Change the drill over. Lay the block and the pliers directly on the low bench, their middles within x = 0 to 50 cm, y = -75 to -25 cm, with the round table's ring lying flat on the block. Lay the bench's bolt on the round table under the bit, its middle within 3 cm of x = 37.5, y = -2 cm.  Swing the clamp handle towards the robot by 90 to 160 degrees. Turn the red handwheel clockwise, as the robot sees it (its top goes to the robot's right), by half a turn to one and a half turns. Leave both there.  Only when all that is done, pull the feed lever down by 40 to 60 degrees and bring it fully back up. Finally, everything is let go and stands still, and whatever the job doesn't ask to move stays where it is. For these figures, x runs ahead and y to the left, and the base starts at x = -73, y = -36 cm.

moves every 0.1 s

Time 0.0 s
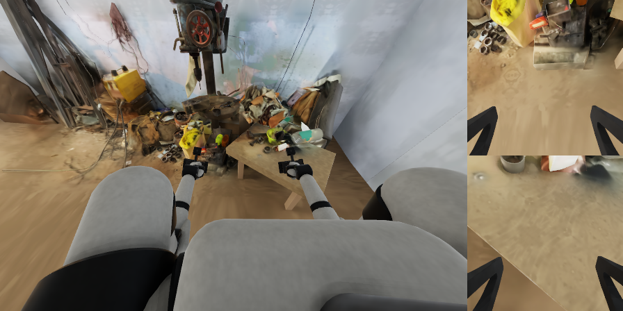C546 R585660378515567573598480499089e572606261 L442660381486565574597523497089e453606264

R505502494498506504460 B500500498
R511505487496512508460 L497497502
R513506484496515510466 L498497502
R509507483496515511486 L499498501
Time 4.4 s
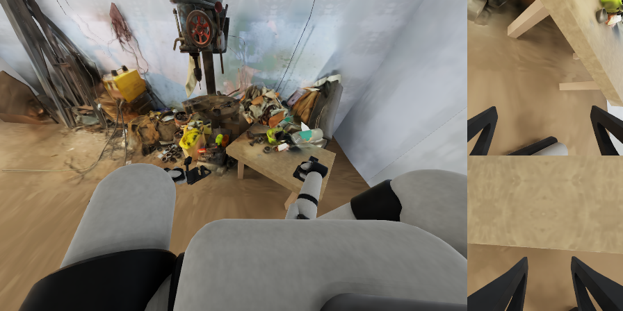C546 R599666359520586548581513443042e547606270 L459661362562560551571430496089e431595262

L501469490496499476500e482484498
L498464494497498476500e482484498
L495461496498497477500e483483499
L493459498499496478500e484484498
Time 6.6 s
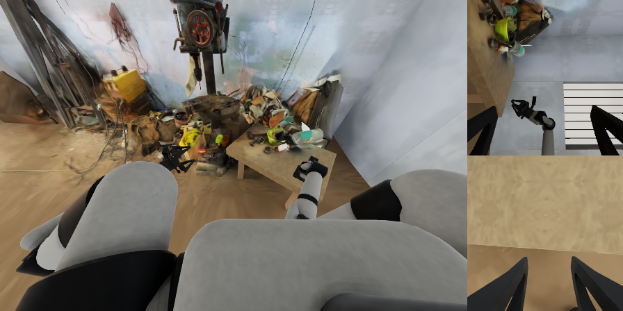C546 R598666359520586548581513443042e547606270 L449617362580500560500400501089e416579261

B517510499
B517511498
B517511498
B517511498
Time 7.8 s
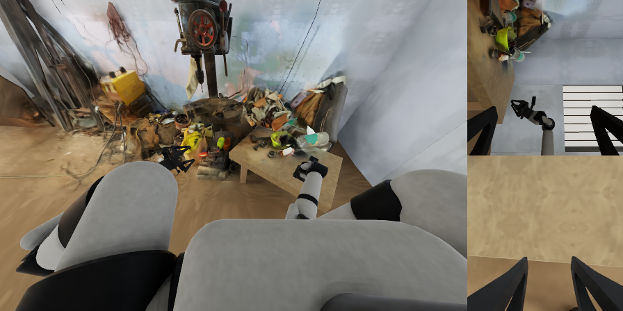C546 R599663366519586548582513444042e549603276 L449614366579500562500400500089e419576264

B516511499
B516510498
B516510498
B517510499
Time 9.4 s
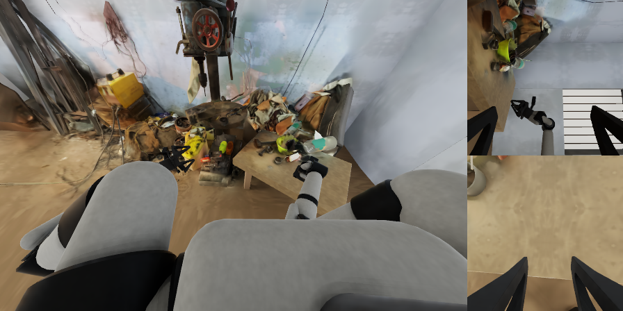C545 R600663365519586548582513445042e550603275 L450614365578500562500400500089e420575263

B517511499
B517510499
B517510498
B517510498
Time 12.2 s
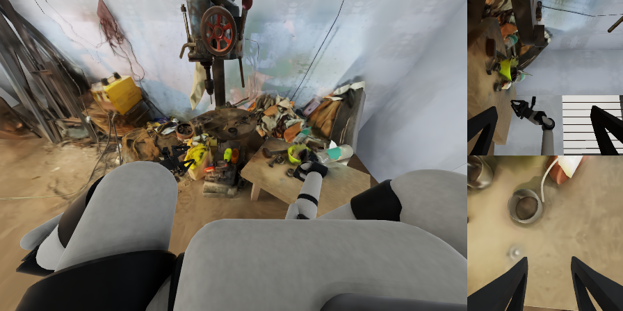C546 R598667367520586548581513443042e546607278 L448617370580500560500400500089e416579269

B516511499
B516510499
B516510499
B516510498
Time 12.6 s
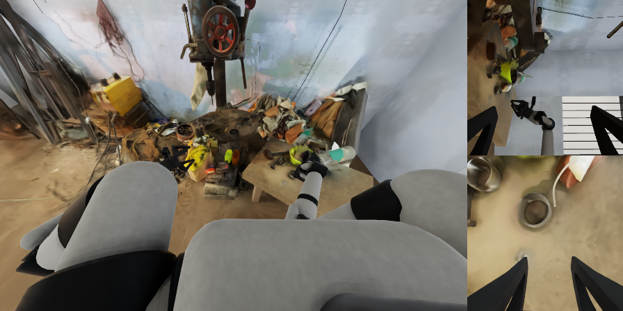C546 R598665363520586548581513442042e546605274 L448615367580500560500400500089e416577266

B517511498
B517511499
B517511499
B517511499
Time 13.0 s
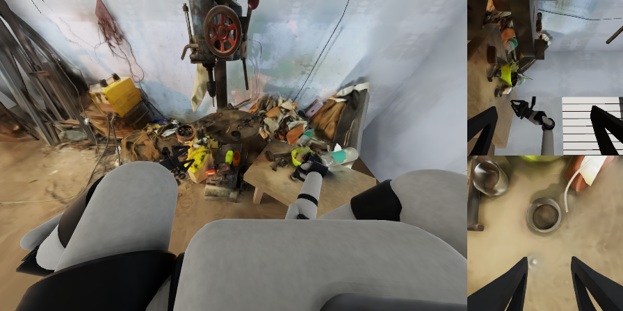C545 R599662365519586548581513443042e549602275 L449613367579500561500400500089e418574265

B516511498
B516511498
B516510499
B516510499
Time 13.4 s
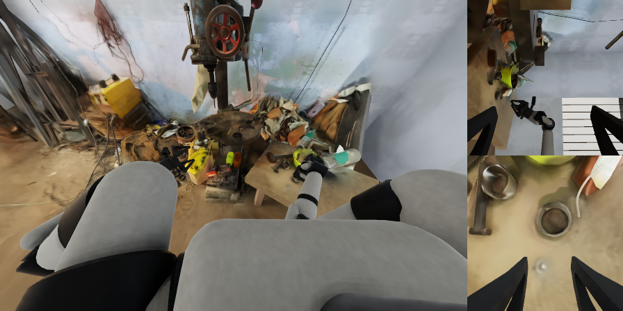C546 R599663365519586548582513444042e550603275 L449614365579500562500400500089e419576263

B517510499
B517511499
B517511498
B517511498
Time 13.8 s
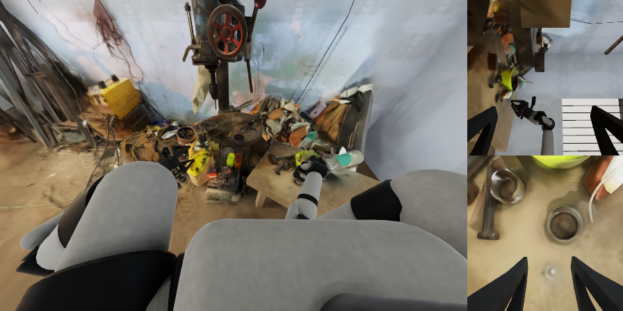C546 R599662366519586548582513444042e549602276 L449612367579500561500400500089e419574265

B516511499
B516511499
B516511499
B516510498
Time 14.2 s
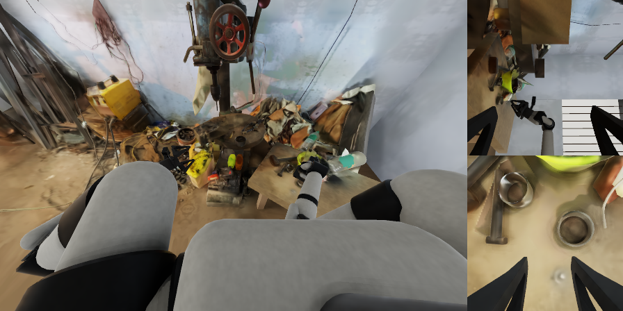C546 R596663367519586548582513444042e546603277 L446614367579500562500400500089e415576265

B517510498
B517510498
B517511499
B516511499
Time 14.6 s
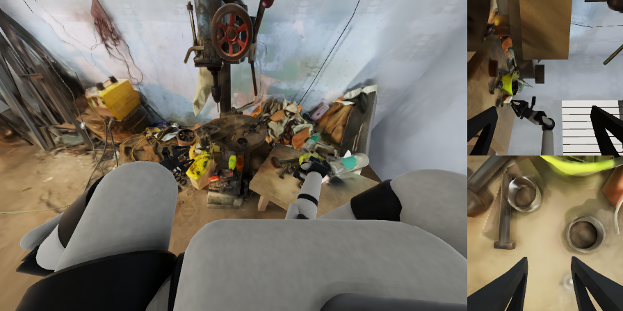C546 R599664364520586548581513443042e547604275 L449615367580500560500400500089e417577266

B516511499
B516511499
B516511499
B517511498
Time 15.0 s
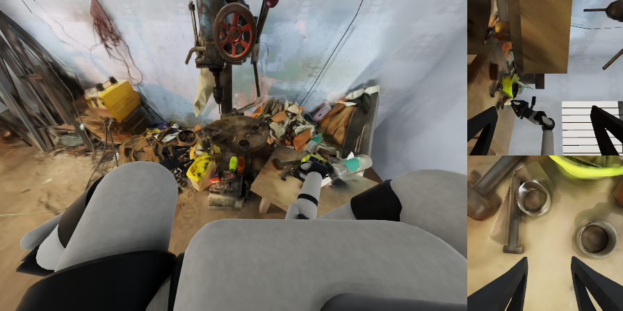C547 R599666361519586548582513444042e549606271 L449616362579500562500400500089e419578260

B517510498
B517510498
B516510499
B516511499
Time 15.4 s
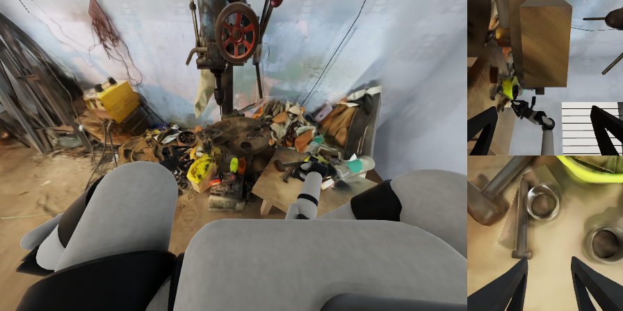C546 R601662368519586548582513444042e552602278 L451613368578500562500400500089e421574266

B516511499
B516511499
B517511499
B517511499
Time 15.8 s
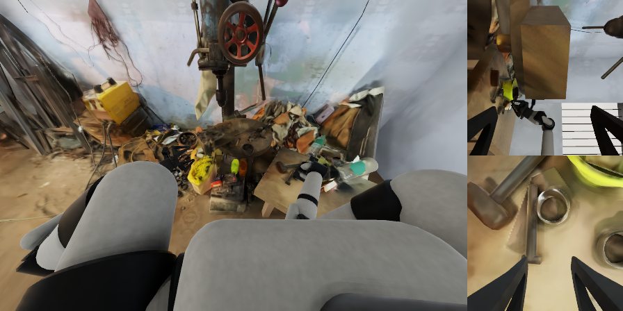C546 R599663364519586548582513444042e550603274 L449614364579500562500400500089e419575262

B517511498
B517510498
B516510498
B516510499
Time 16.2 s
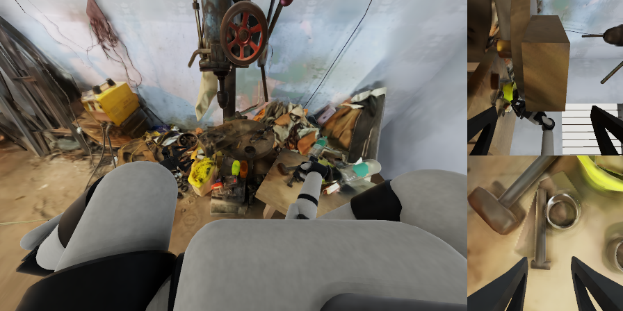C546 R600664363519586548582513444042e550604273 L450615363579500562500400500089e419576261

B512508499
B508506499
B504503500
hold
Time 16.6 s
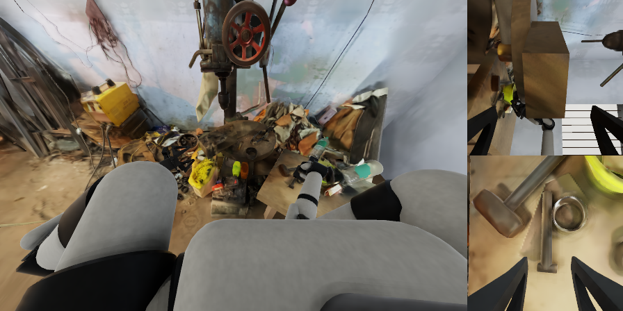C546 R599664363519586548582513445042e550603273 L449614363578500562500400500089e420576262

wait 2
R498513502 L511500510
R496526504 L521499520
R497525502 L521498520
R499525503 L521497522
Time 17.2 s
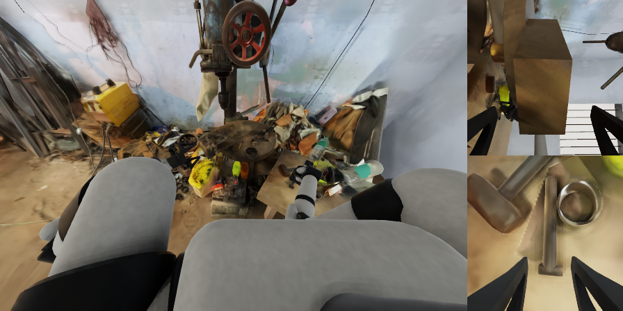C546 R597673364518586547582514445042e551603275 L456614368579499561498400501089e423578266

R500528508 L523500524
R499520506e501492513 L518499518
R504517505e505490515 L520499517
R506518511 L521503520
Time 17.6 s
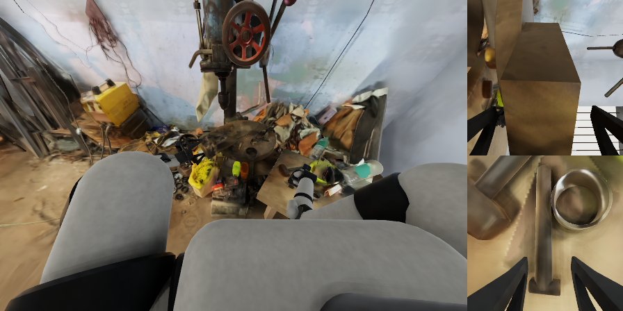C546 R598683365519586547582512444042e553600280 L464613375579499562498400501089e427579271

R500518512 L522502519
R504512508 L519500514
R509504504501502500460 L507502508501499502460
R506500501501501500460 L501504504500499502460
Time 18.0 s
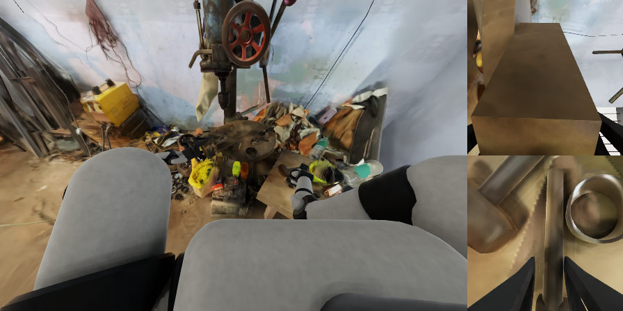C546 R598685370519585549582513445023e556596284 L470613379579498561498400500068e430580274

R500500500500500500473 L500500500500500500460 B500500500
R500500500500500500483 L500500500500500500460
R502502497500500500483 L500501501500500500460
R503501499500500499483 L500501501500500500460
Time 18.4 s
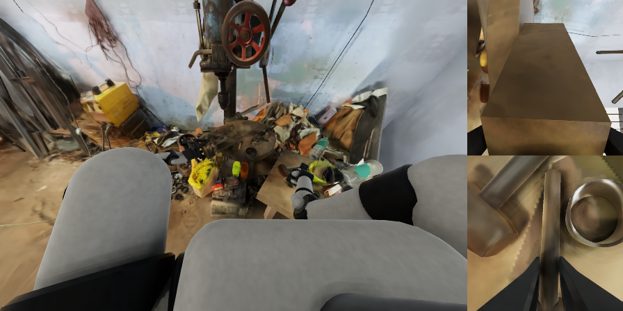C546 R598685370519585549582513445019e557596285 L470614379579499562498400500060e430580274

hold
R500502499
R500502498500500500514
R500502497500500500512
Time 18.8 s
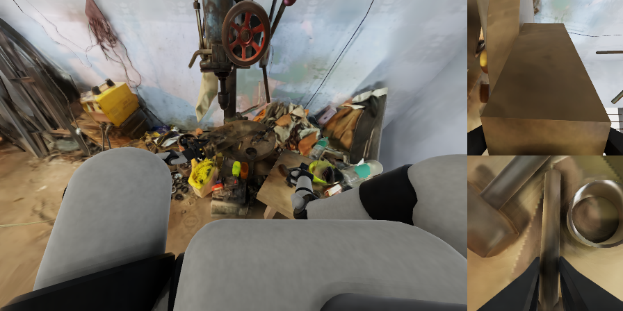C546 R598685370519585549582513445019e557595285 L470614379579499562498400501060e430580275

R501501498500500500511
hold
hold
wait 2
R501501502497502497500
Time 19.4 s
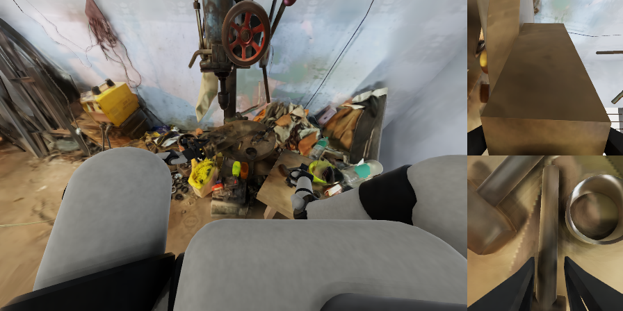C546 R597686369519586548582513445028e557595285 L470614379579499562498400500060e430580275

R502504502495504494500
R501502503496503495500
R503499505498502497500
R505499503500502498472e510485513
